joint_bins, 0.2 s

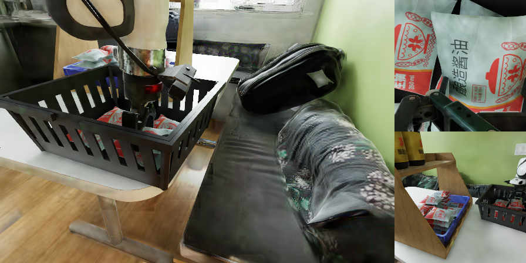R joints -33 25 12 -130 0 152 -145, 480 -172 50, -5 9 -99, -85 -53 -1, 87. Camera 248 -528 323, 67 54 -51, 65 -76 4

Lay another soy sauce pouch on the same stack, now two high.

127 128 129 128 127 128 128 254
